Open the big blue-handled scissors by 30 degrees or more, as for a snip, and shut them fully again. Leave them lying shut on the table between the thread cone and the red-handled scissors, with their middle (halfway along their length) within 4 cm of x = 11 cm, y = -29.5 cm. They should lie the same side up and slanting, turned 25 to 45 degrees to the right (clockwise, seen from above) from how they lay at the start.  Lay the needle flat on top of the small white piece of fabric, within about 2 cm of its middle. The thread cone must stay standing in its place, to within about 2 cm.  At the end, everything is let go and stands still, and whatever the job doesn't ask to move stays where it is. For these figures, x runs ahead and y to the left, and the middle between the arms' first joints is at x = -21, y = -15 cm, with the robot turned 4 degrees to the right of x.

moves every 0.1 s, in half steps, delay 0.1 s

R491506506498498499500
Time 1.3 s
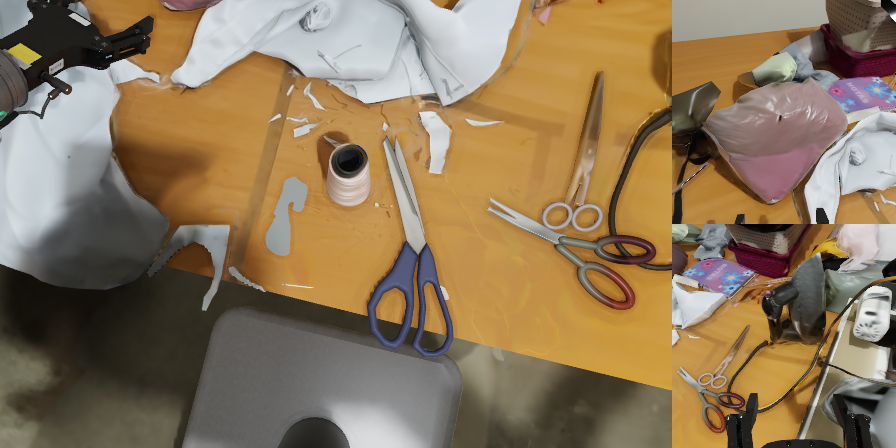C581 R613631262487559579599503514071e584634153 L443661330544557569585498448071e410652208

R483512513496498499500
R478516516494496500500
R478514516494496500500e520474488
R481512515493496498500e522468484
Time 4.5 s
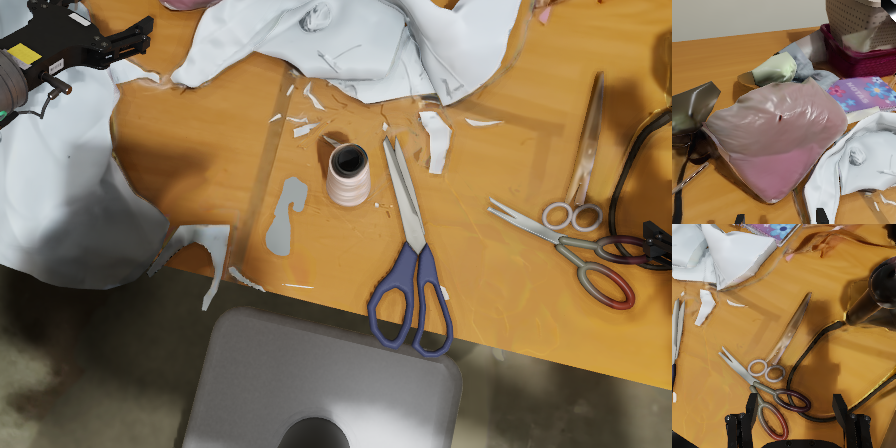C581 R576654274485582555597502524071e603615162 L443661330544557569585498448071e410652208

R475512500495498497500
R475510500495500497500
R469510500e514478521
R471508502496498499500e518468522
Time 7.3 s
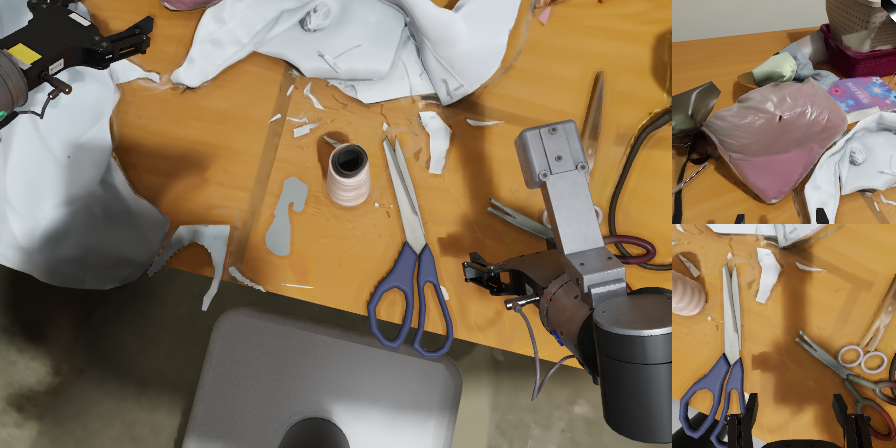C581 R541671268493593535598500518071e606614194 L443661330544557569585498448071e410652208

R473510491496500501500
R474512488496502499500e498490530
R474512488496504499500e499484534
R478510489
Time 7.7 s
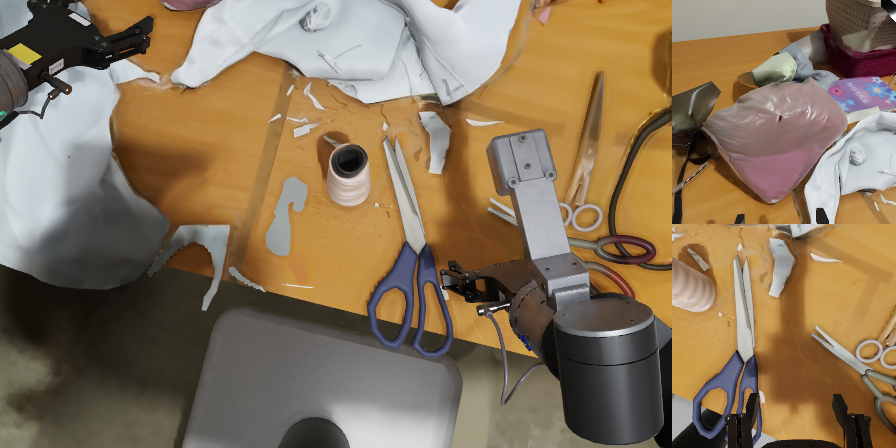C581 R536674266494594532599501516071e605615199 L443661330544557569585498448071e410652208

R477510490498502499500
R474512486496502499500
R474510488e497484534
R481510491498502499500
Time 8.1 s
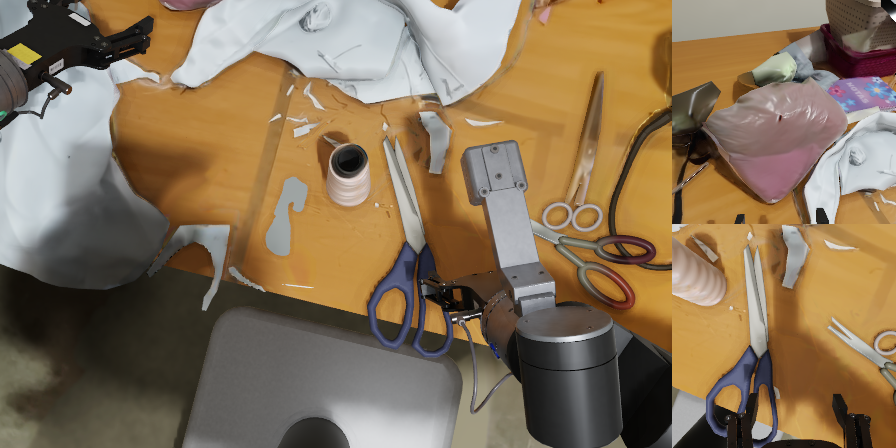C581 R531676263495595530599500514071e604614204 L443661330544557569585498448071e410652208

R483510490
R485508490498502499500
R487508489e497480528
R488506493498502499500
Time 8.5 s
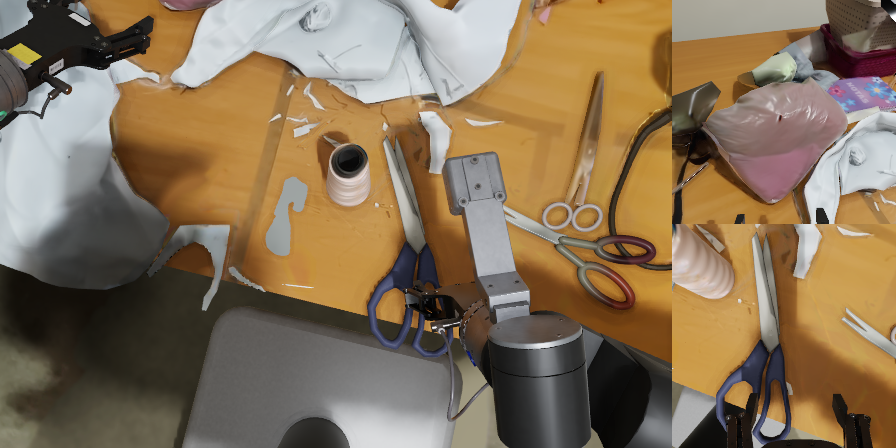C581 R528678261496596528599500512071e603612209 L443661330544557569585498448071e410652208

R488506493
R490506494
R492506494
R492504494500502500500e498476523
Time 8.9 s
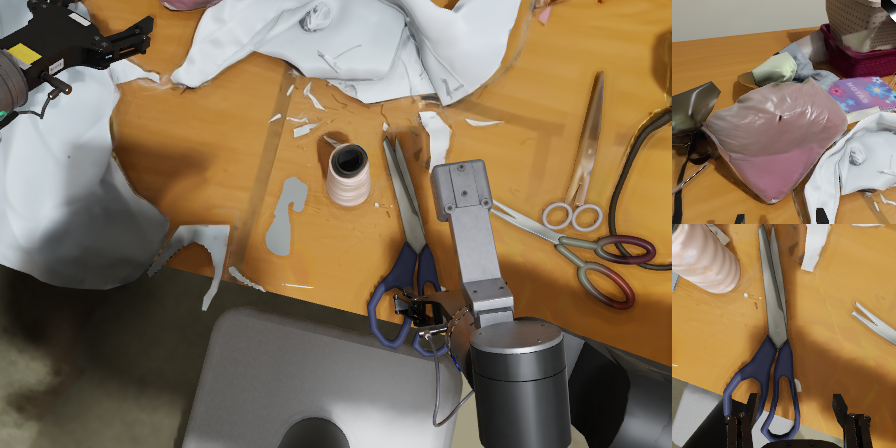C581 R525680259497596527599500511071e602610213 L443661330544557569585498448071e410652208

R495502497e499468525
R498500499
R495502497
R492502494498500501500
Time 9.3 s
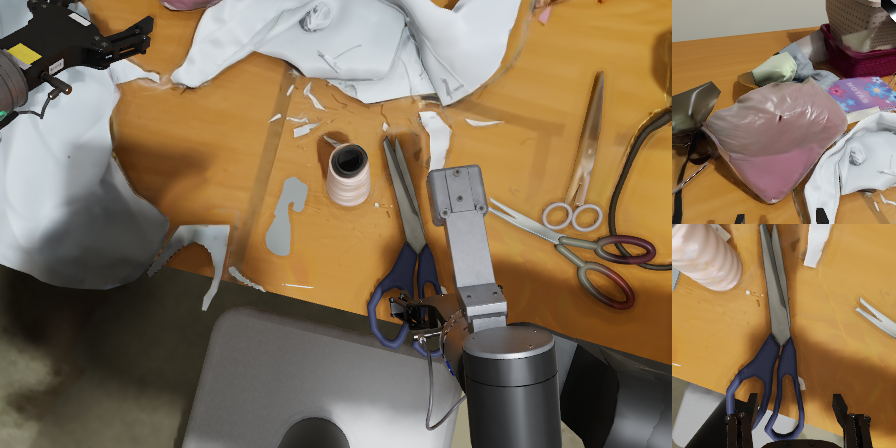C581 R524680259497596527600500510071e602606216 L443661330544557569585498448071e410652208

R494504493e496476522
R494504493e495470526
R499502498501500498500
R495502497
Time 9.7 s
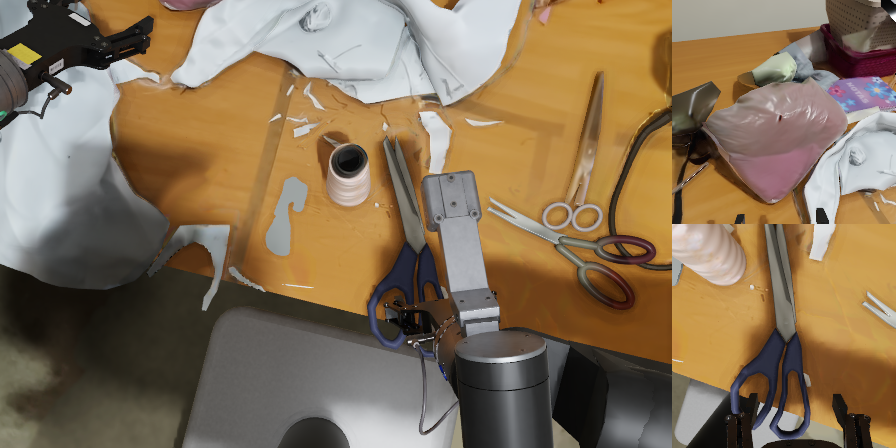C581 R523681257497596526600501509071e601604219 L443661330544557569585498448071e410652208

R495504495499502498500
R494504493e494478522
R494506491e494472522
R498500499
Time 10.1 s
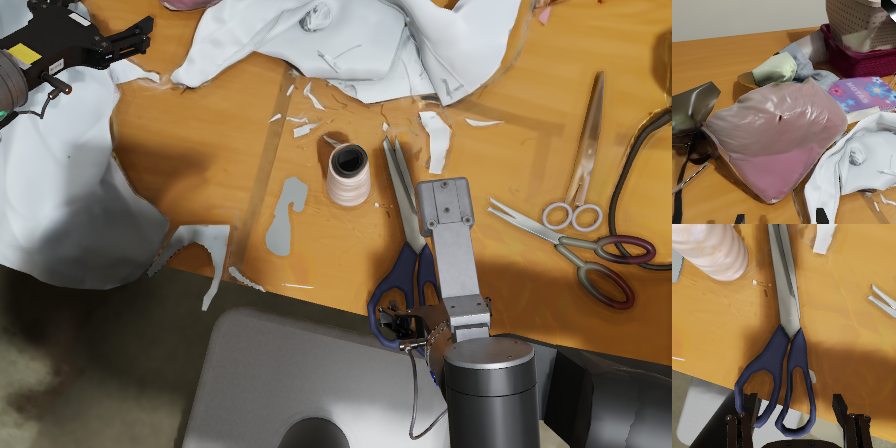C581 R522682256498597526600500508071e600602221 L443661330544557569585498448071e410652208

R497500497
R497502497
Re498488509
Re498488509
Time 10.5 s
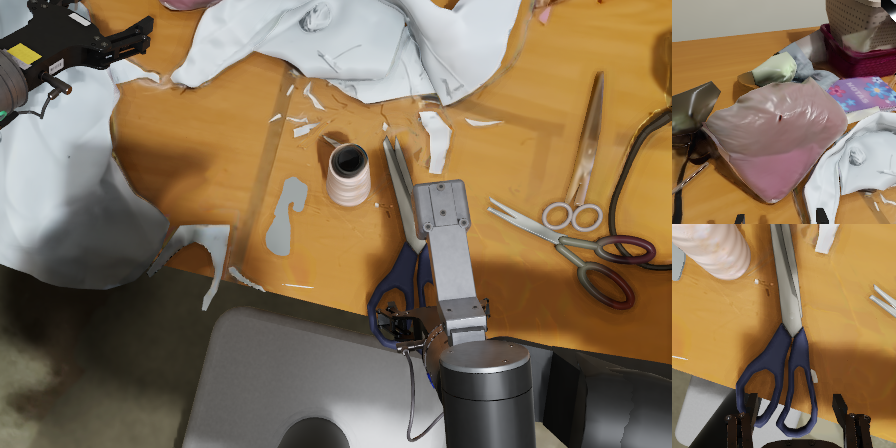C581 R521682255498596526600500508071e599600223 L443661330544557569585498448071e410652208

hold
hold
hold
hold
R494504502498504501460
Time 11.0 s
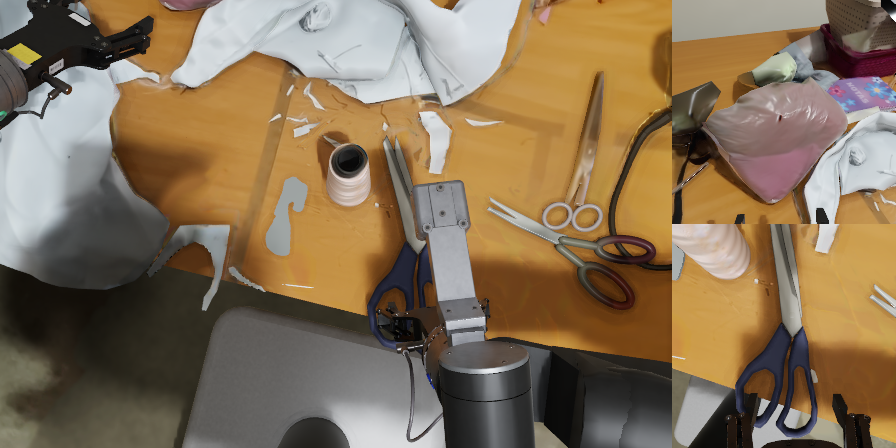C581 R521683255498596526600500508071e599599224 L443661330544557569585498448071e410652208

R491508505498506501460
R491508506500504500471
R493508504500500500490e487484522
R493508504e488480524
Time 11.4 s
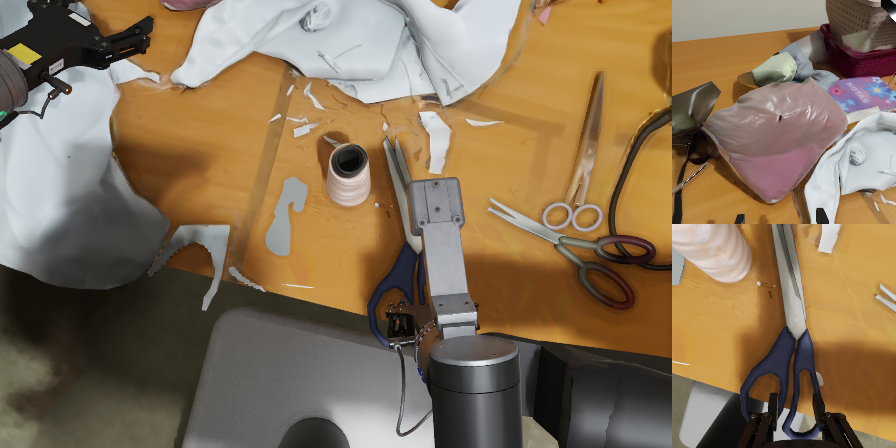C581 R520684256498597526600501506032e597600226 L443661330544557569585498448071e410652208

R496506507
R497506505
R499506502
R500508500e493484512
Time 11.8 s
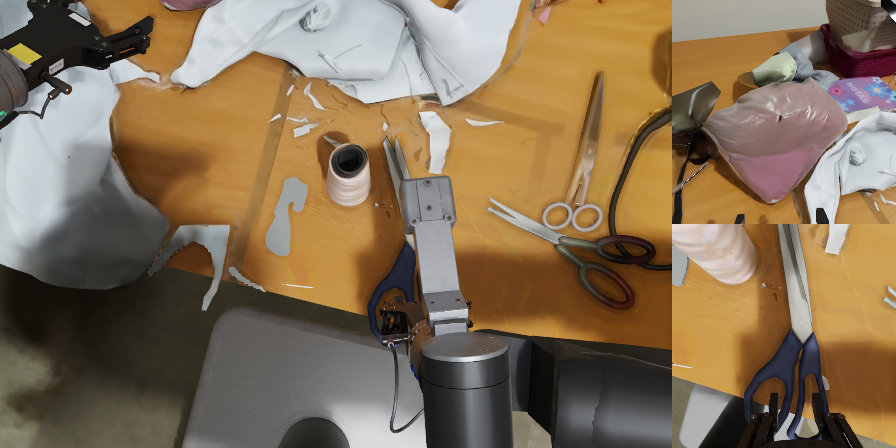C581 R519685257498597526600500506031e596598229 L443661330544557569585498448071e410652208

R500510500e492482515
R503508503
R503508503
R502508501
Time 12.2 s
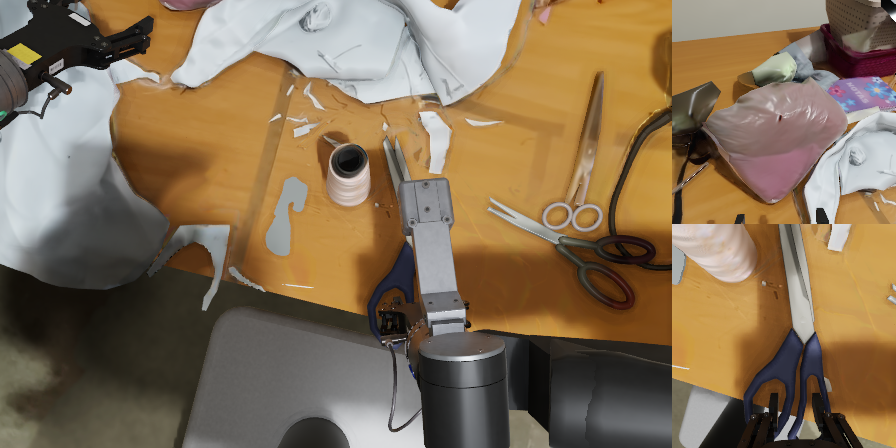C581 R518687257498597526600500506031e595596231 L443661330544557569585498448071e410652208

R502510499
R499510498e492492510
R500510500e491488513
R503506503
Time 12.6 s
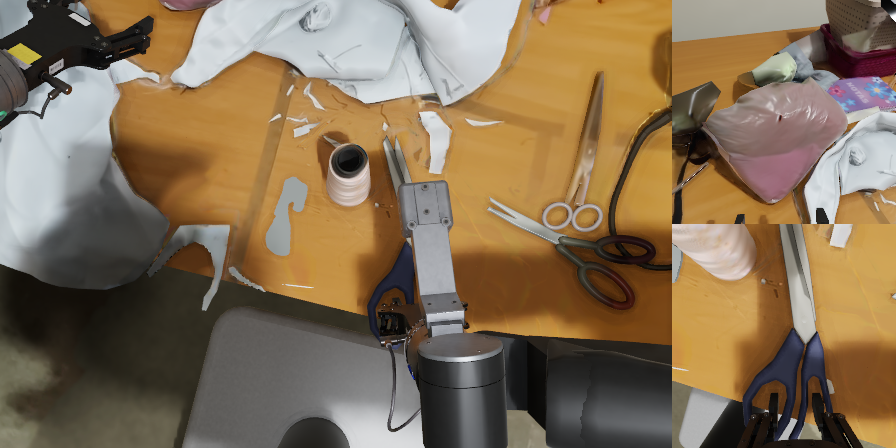C581 R518688256498597526600501506031e594596232 L443661330544557569585498448071e410652208

R503508503
R501508502
R500508500
R501506498
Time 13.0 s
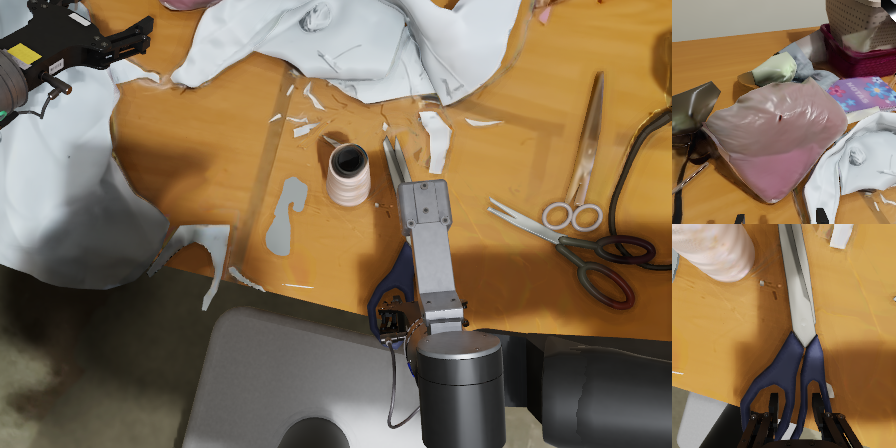C581 R518689257498597526600500506031e593595232 L443661330544557569585498448071e410652208

hold
hold
hold
R500502500500502500469
R500502500500502500469
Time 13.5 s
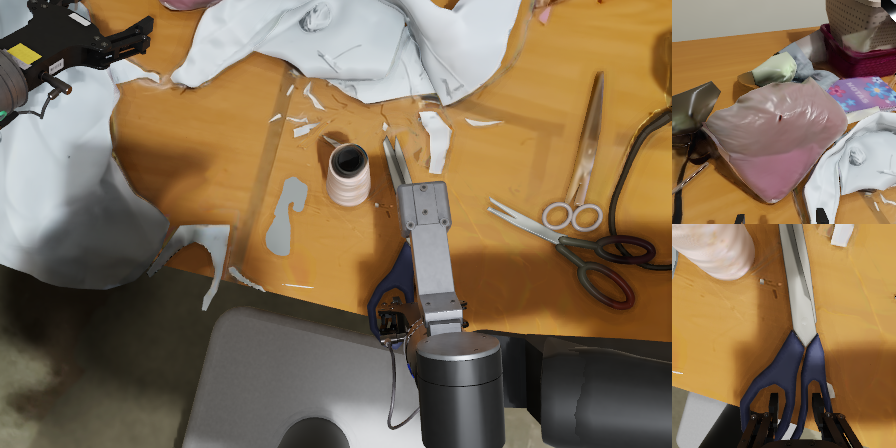C581 R518690257498597526600500506026e593595232 L443661330544557569585498448071e410652208

R500500500500500500480
R500500500500500500483
R500500500500500500483
R500500500500500500483
R500494500
R500488500
R504486499500498500490
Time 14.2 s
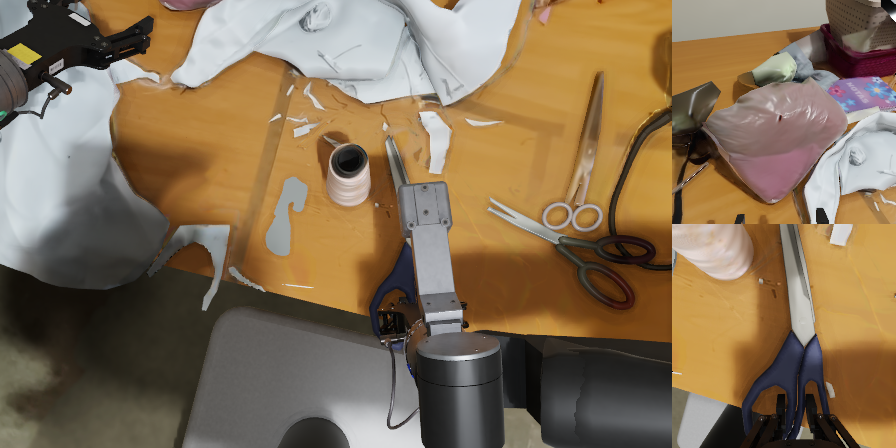C581 R519690256498597526600500506018e594595232 L443661330544557569585498448071e410652208

R505484503502496499490
R512490499502490499490
R518494497500486500490
R526496495500486500490
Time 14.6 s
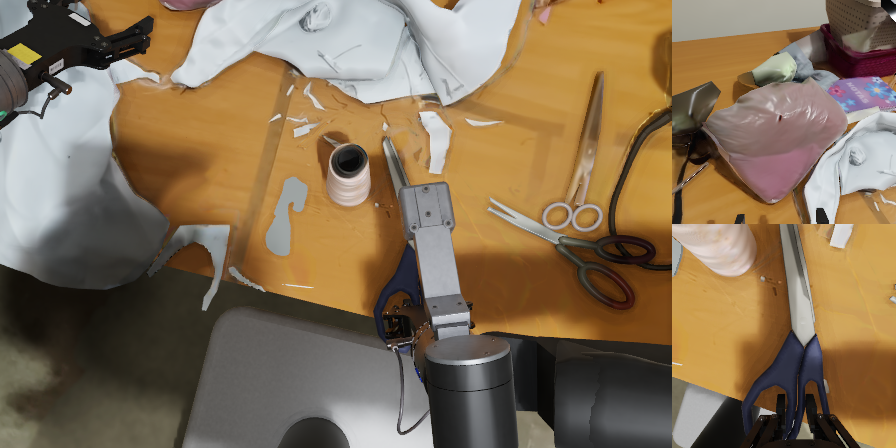C581 R520688256497597525599500511018e595593230 L443661330544557569585498448071e410652208

R526496497502484499490
R528496495502482499490
R528496495500484500490
R528496497500484500490
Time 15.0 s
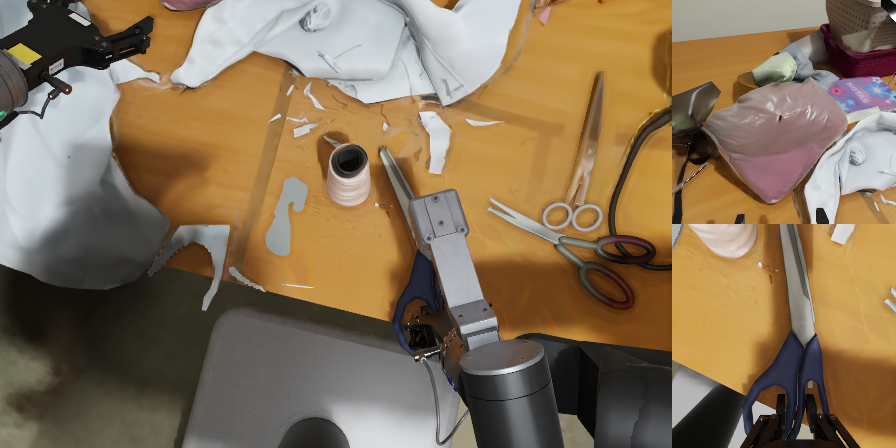C581 R525688254494597525597500523018e600590225 L443661330544557569585498448071e410652208

R526496497502484499490
R526496497502484499490
R526498497500484500490
R527498499500484500490
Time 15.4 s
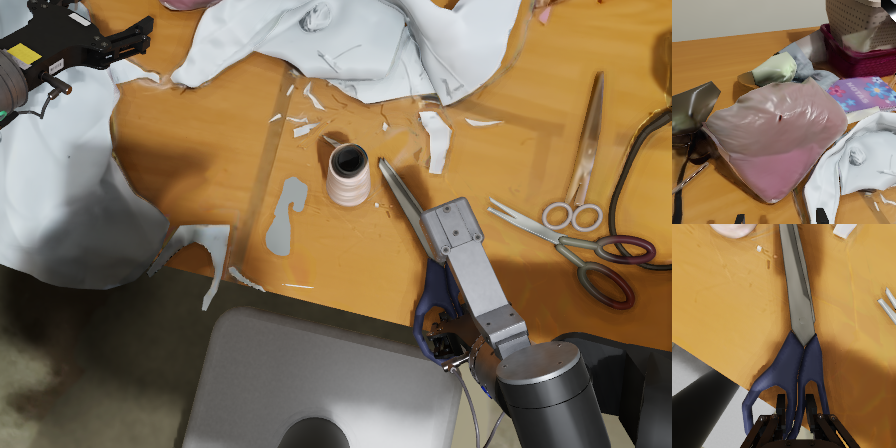C581 R530688253491597524594500535018e604587218 L443661330544557569585498448071e410652208

R527496499500484500490
R519496501502492499490e516502467
R518496504502492499490e513508465
R514498498501488502490
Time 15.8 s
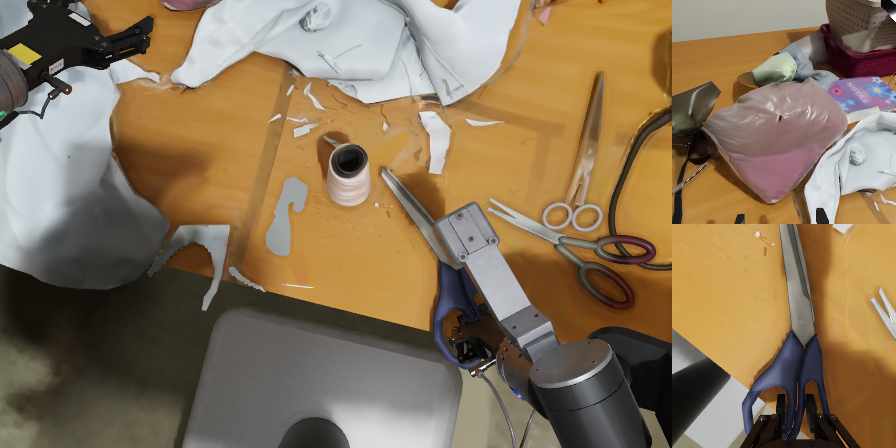C581 R534688253489597523590499544018e608585212 L443661330544557569585498448071e410652208

R514498498501492502490
R517498502500492500490
R517498502500490500490
R518498504502492499490
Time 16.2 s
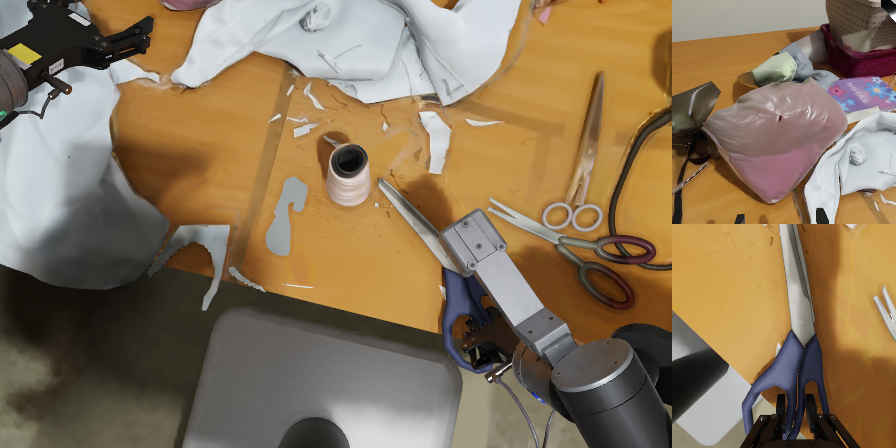C581 R537688252487597522586500551018e609586207 L443661330544557569585498448071e410652208

R511498503502494499490
R509498502500494500490e505506480
R511496501500494500490e506508478
R511498501501494502490
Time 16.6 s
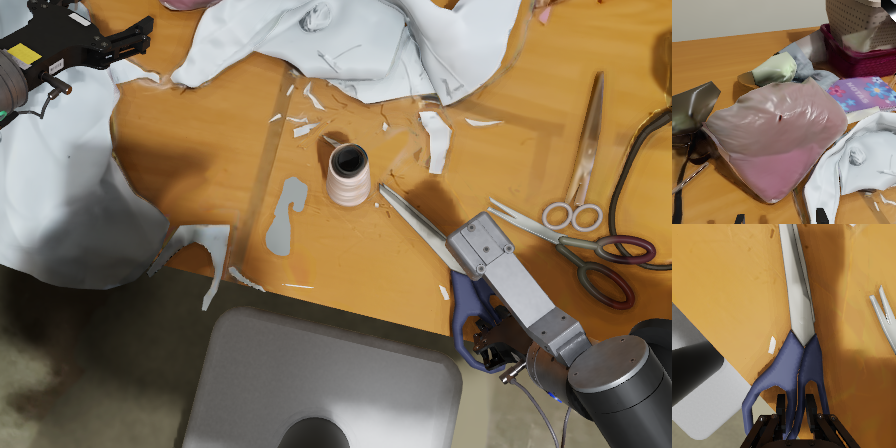C581 R539688252486597521583500556018e610585204 L443661330544557569585498448071e410652208

R509498502500494500490
R511498501502496499490
R509498504502494499490
R508500500500494500490
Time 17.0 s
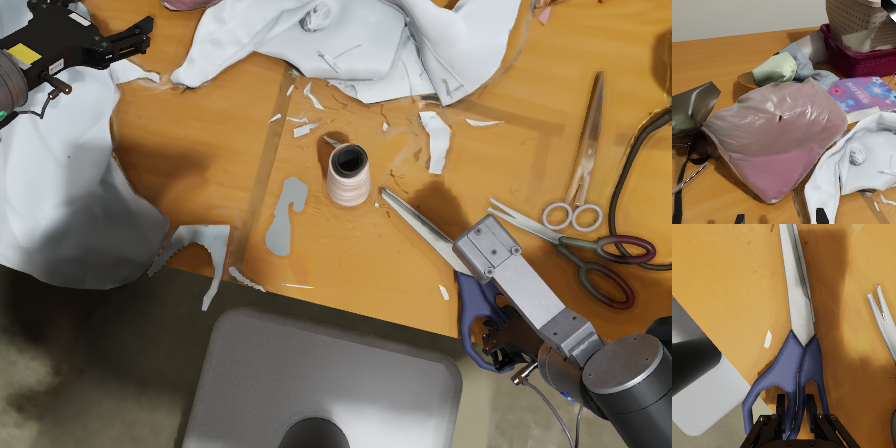C581 R541688252485597521580500560018e611586201 L443661330544557569585498448071e410652208

R507500504500494500490
R509502504500496500490
R507500504
R504502501502498499490e501508489
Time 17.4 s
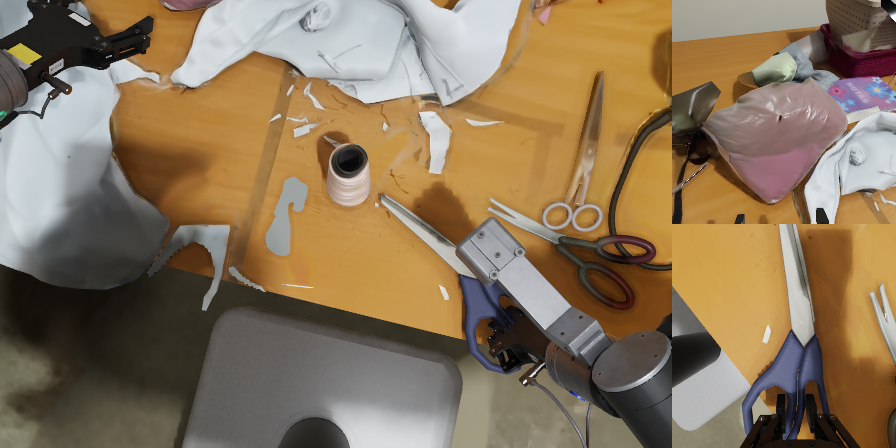C581 R543688252484597520578500563018e612585200 L443661330544557569585498448071e410652208

R502504501e502508491
R499506498
R501506502
R499504502
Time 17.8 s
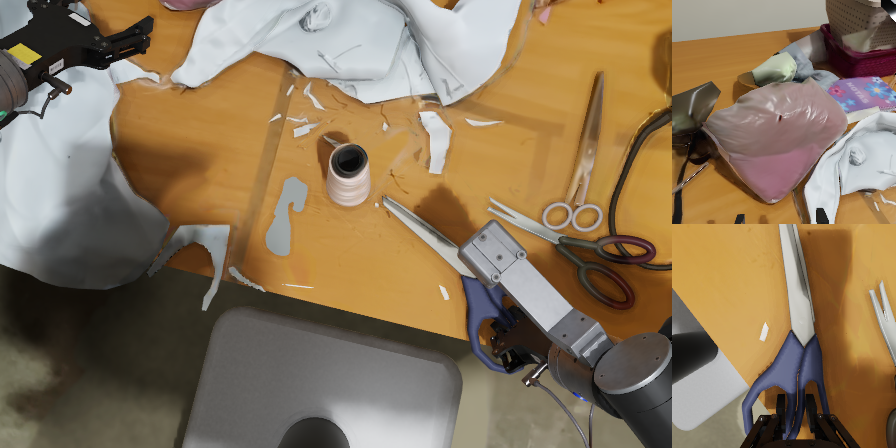C581 R543689252484597520578499563018e612586199 L443661330544557569585498448071e410652208

hold
hold
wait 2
R500500500500498500515
R500498500500498500515
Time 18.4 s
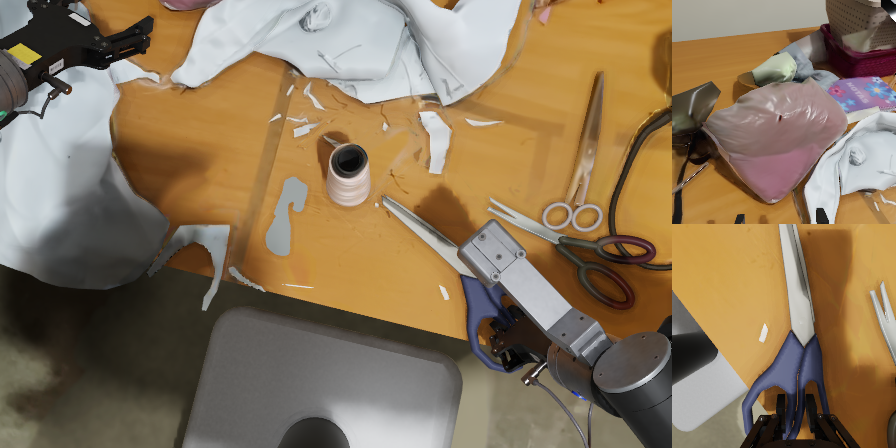C581 R543690252484597520577500563018e612587199 L443661330544557569585498448071e410652208

R500498500500500500540
R500498500500500500540
R500498500500500500530
R500498500500500500512
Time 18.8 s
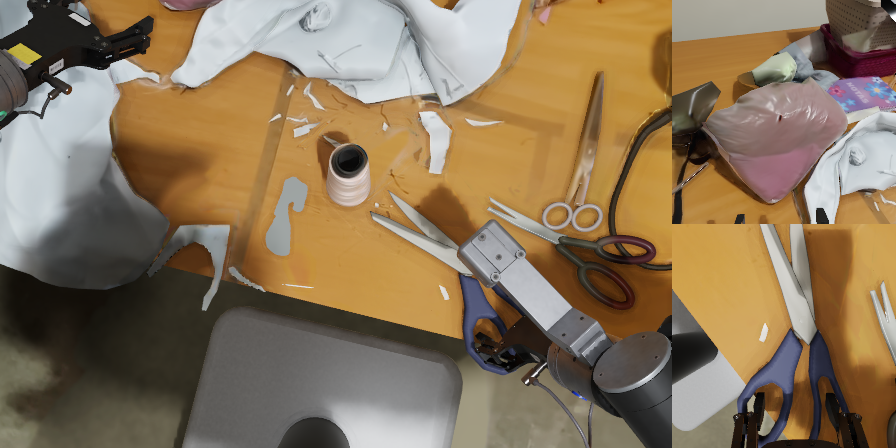C581 R543690252484597520577500563062e612586199 L443661330544557569585498448071e410652208

hold
hold
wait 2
R500492500
R500484500
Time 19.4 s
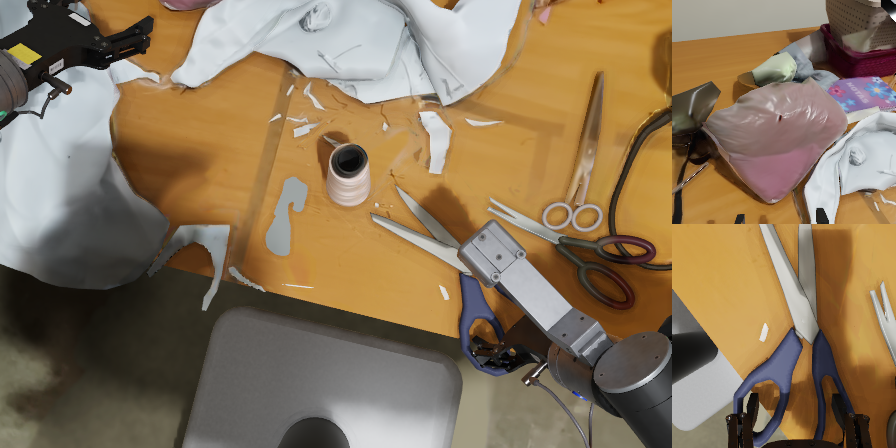C581 R543689252484597520577500564069e612586199 L443661330544557569585498448071e410652208

R499478502
R499476502
R502484506501500502460
R505492509500500500460
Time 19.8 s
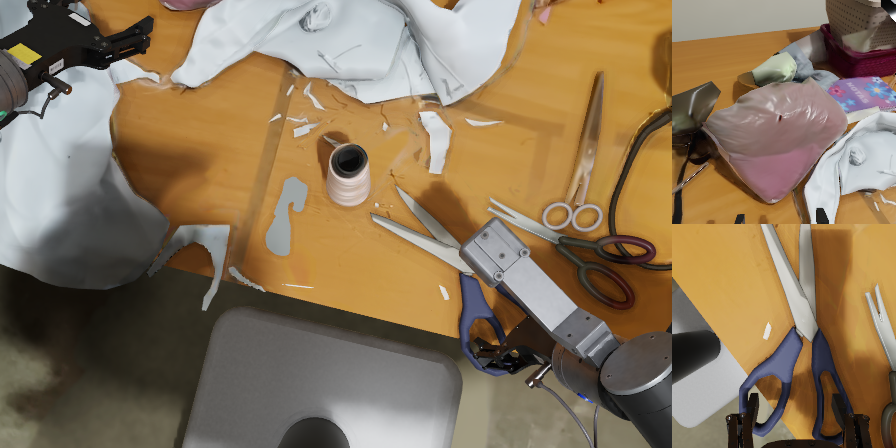C581 R543686252483597520577500564064e612585197 L443661330544557569585498448071e410652208

R509500510502496499460
R506502509502492499460
R508504506500496500472
R508504506499500498488
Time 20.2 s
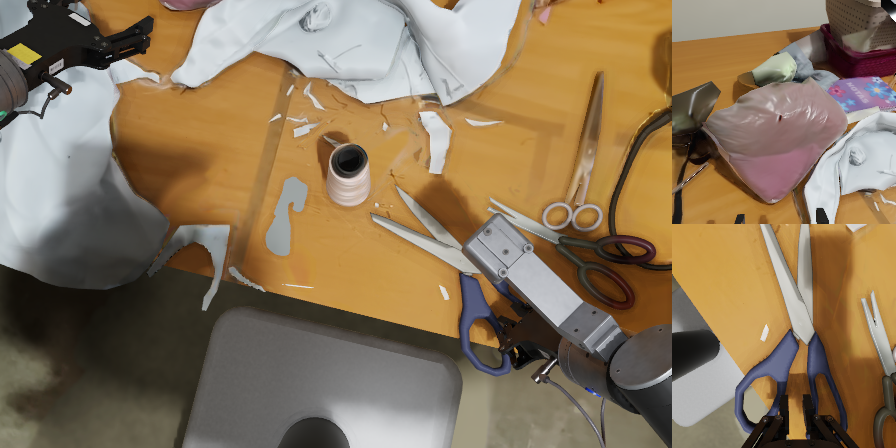C581 R544685253482596520575500566006e612585197 L443661330544557569585498448071e410652208

R505506505
R502510501
R501510502
R502508499
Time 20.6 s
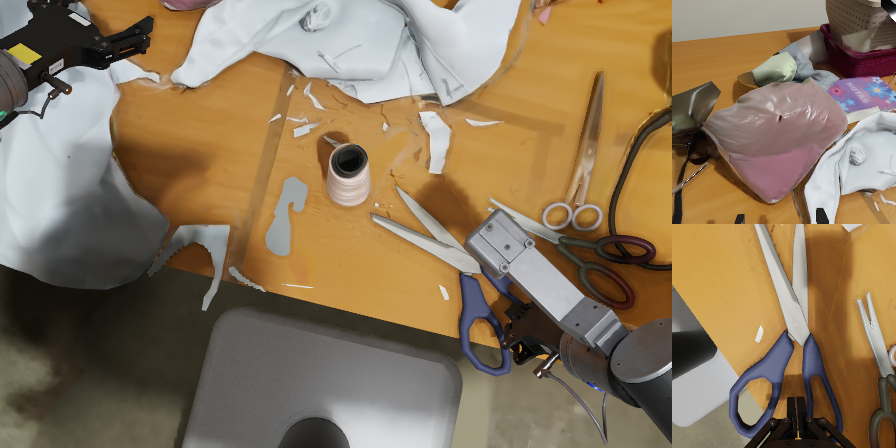C581 R544686254483597520575500566000e612585198 L443661330544557569585498448071e410652208

R502504499
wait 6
R498506499
R498510499500498500500
R499512498
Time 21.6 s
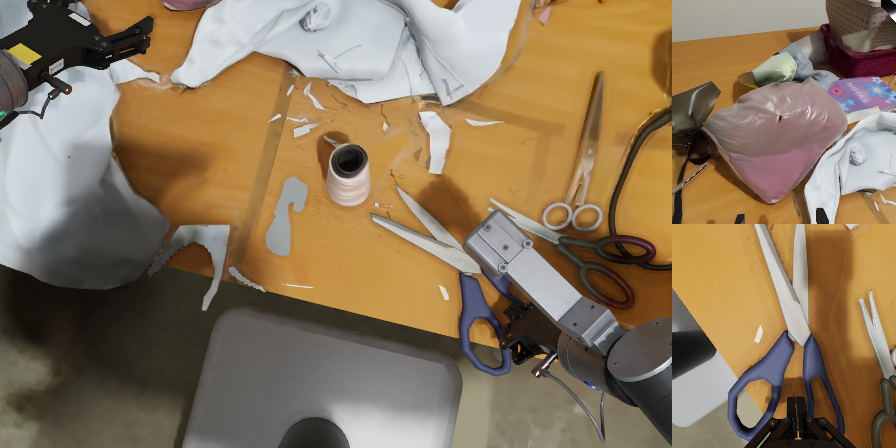C581 R544687254483597520575500566000e612585198 L443661330544557569585498448071e410652208

R499512498
R499512498
R499512498
R500510500
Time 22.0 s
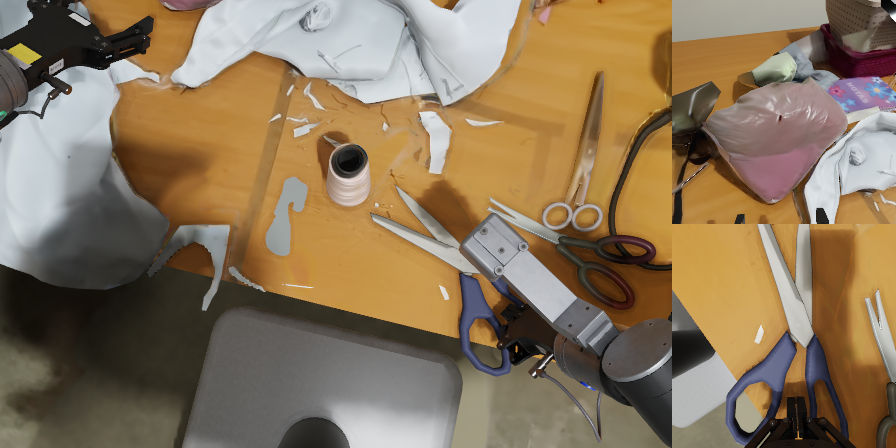C581 R544689254483597520575500567000e612586199 L443661330544557569585498448071e410652208

R502510499
R502504501500500500515
R502500499500500500515
R502496499500502500523
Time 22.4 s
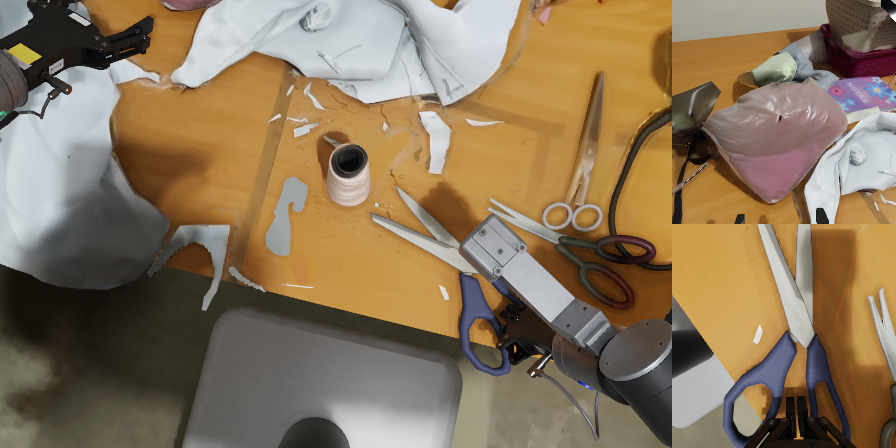C581 R544691254483597519575500567007e612586200 L443661330544557569585498448071e410652208

R504494501500504500513
R502496501500504500514
R501496504502502499508
R499496502500500500505
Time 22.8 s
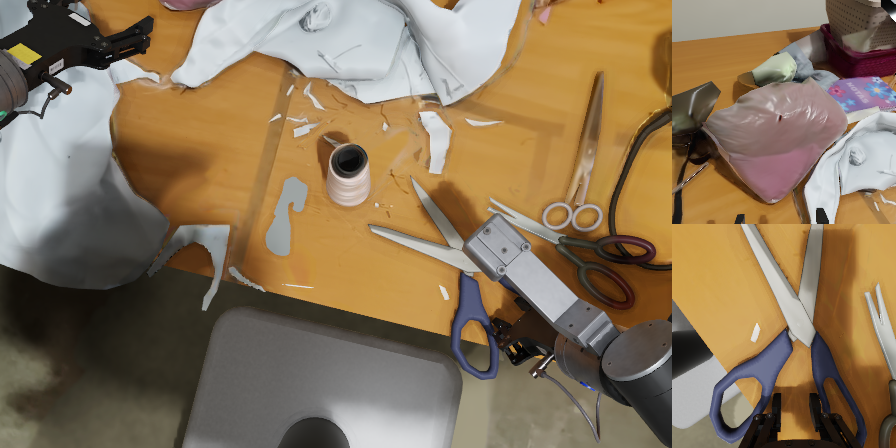C581 R545691254484597519576500565028e612586199 L443661330544557569585498448071e410652208

hold
hold
hold
R501490502
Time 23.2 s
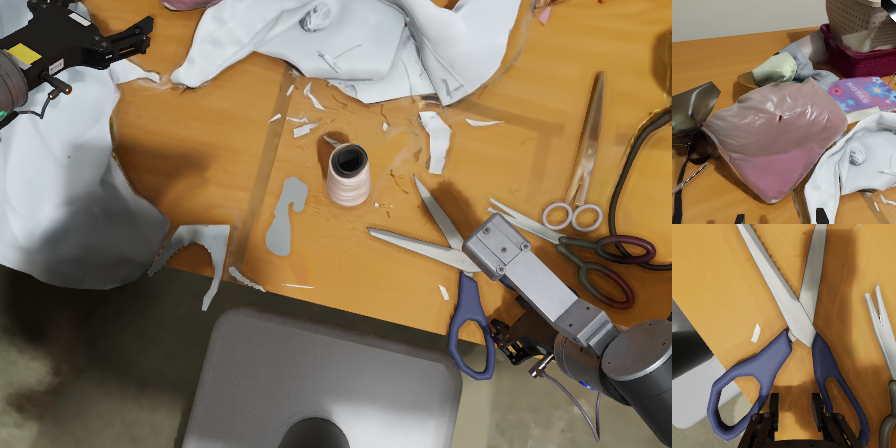C581 R545690254483597519576500565030e612586199 L443661330544557569585498448071e410652208

R500482500
R500476500e503500481
R500476500e503500481
R492486508501500502540
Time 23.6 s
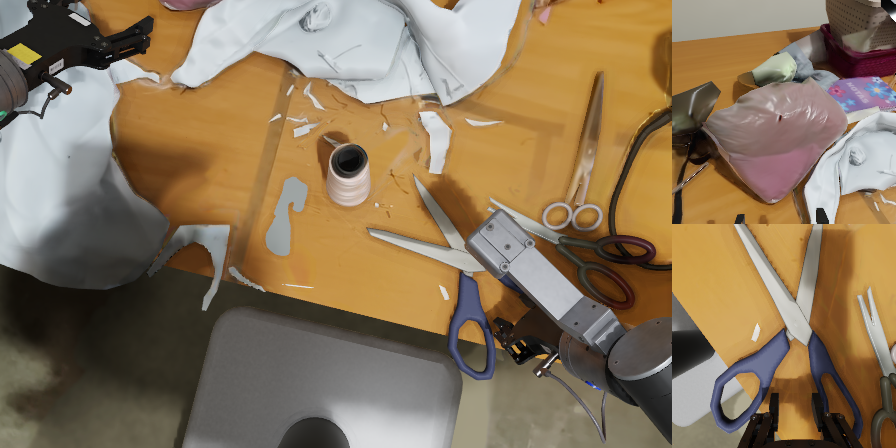C581 R545687254484597520576500565030e612586198 L443661330544557569585498448071e410652208

R485494514501500502540
R489496513502500499529
R491500513500504500510
R489502513498508501500
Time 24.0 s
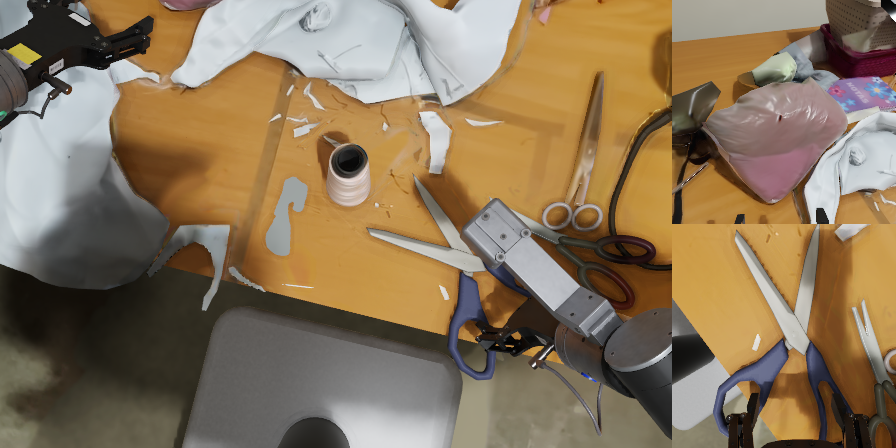C581 R543685256483597520576500565069e612586200 L443661330544557569585498448071e410652208

R488502516500510500500
R487502514500508500500
R489502511500508500500
R490502511500508500500
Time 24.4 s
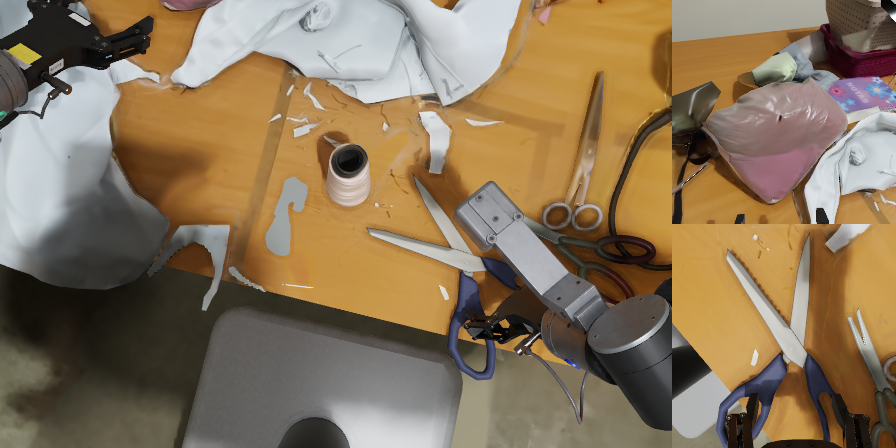C581 R541685259484597521580500560070e610586204 L443661330544557569585498448071e410652208

R492502508
R494502508500504500500
R494502508500506500500
R493502506500506500500
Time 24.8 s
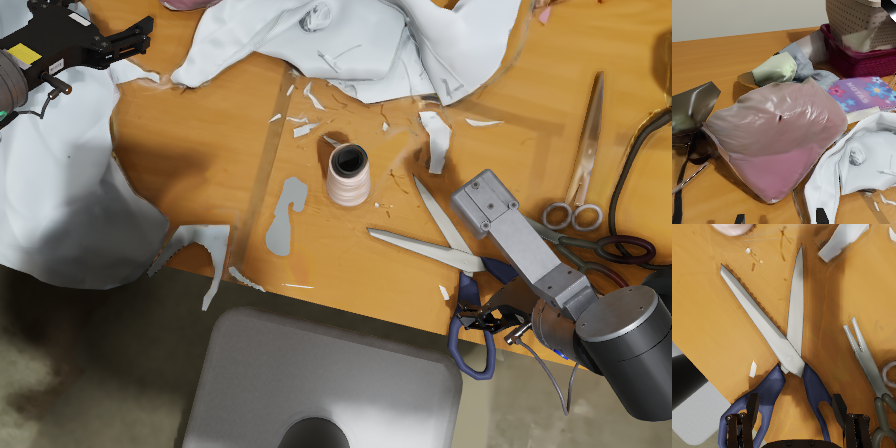C581 R539685261485596522583500556070e610587207 L443661330544557569585498448071e410652208

R495502505
R495504505
R495504505
R495504505
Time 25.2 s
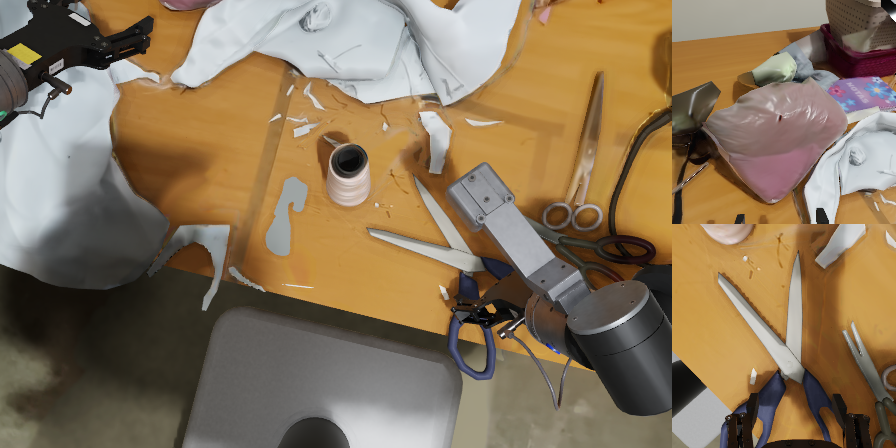C581 R538685262486596522584500555070e609587208 L443661330544557569585498448071e410652208

R495504505
R496504507
R494502508
R493502506
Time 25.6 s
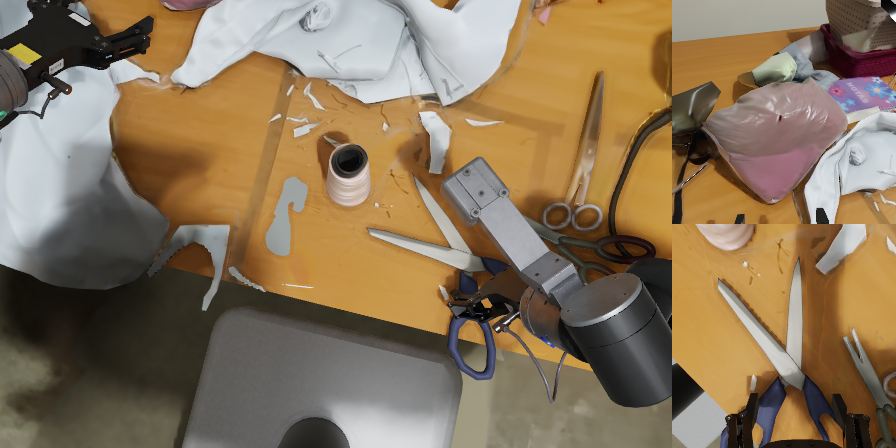C581 R537686264486596522584500555070e608588210 L443661330544557569585498448071e410652208

R495504505
R497504503
hold
hold
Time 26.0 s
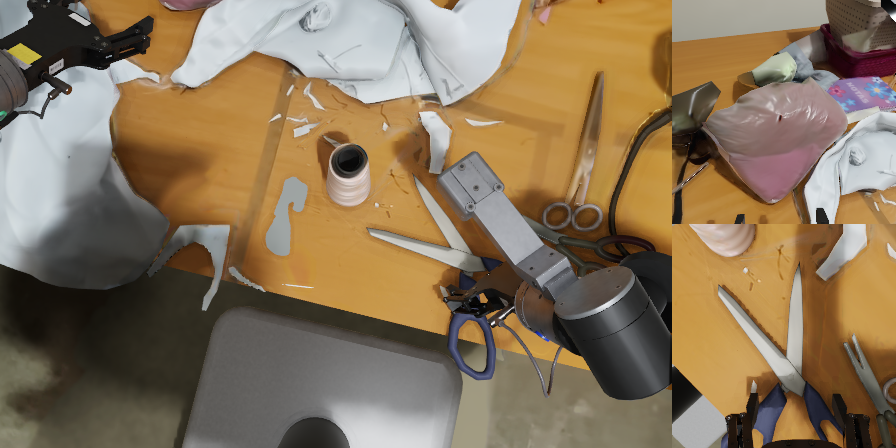C581 R536686265486596522584500555070e608588212 L443661330544557569585498448071e410652208

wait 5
R499504502
R499506502
R498508501500498500500
R498506501
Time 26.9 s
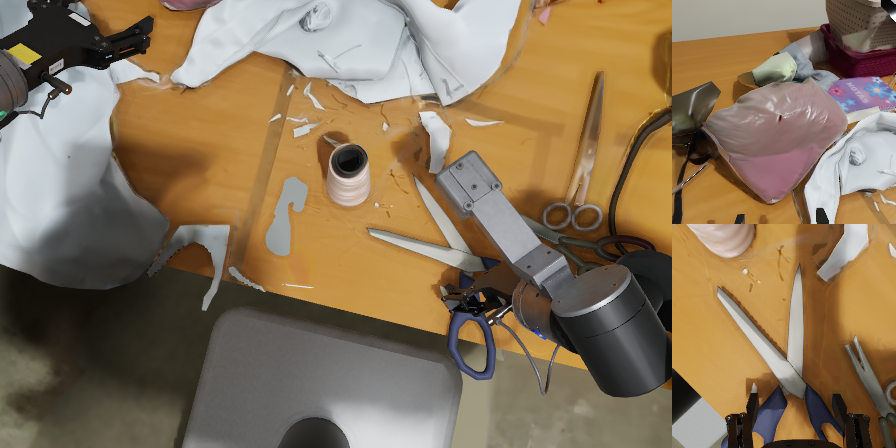C581 R536687265486596522584500554070e607588212 L443661330544557569585498448071e410652208

R498508499
R499508498
R501510498
R501510498
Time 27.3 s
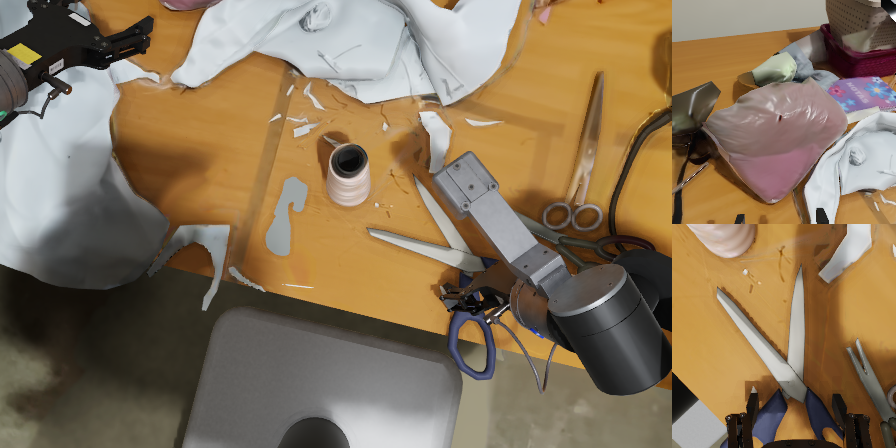C581 R536688266486596522584500555070e607589213 L443661330544557569585498448071e410652208

R499510498
R499510496
R499510496
R499506496498498501495
